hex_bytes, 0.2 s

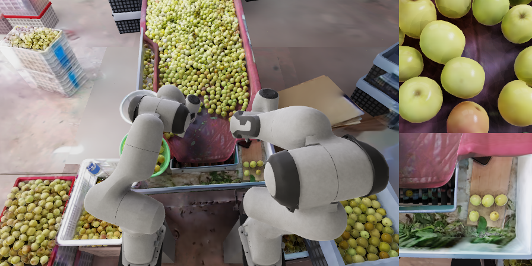R 255 904 547, 1 100 -7, 100 0 7, 37. L -75 1198 811, -22 97 6, 27 0 96, 41. Camera 1242, 1 84 54, 100 -2 0

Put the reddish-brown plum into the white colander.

80080080080080080084A80C81084B7FD7FF82179C
